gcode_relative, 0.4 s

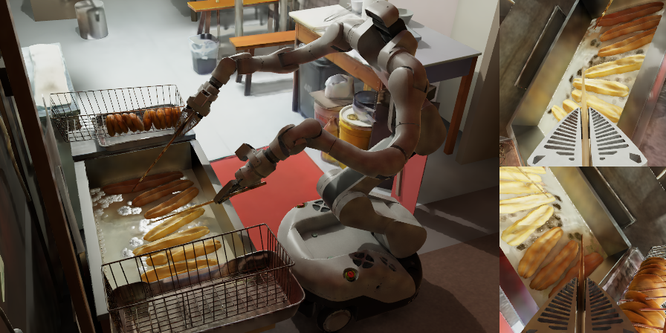R 706 -294 92, 68 10 -72, 64 -56 53, 12. L 678 173 78, 69 -20 -70, -70 -44 -56, 12. Base. Camera 1059 1522 1173, -28 -78 -56, -94 34 0

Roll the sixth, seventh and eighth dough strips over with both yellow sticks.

T1 G91 G1 X-30.7 Y-11.3 Z18.7 A-8.8 B10.7 C12.7 S0.0
T2 G91 G1 X-44.9 Y-55.8 Z14.2 A8.5 B9.2 C-12.3 S0.0
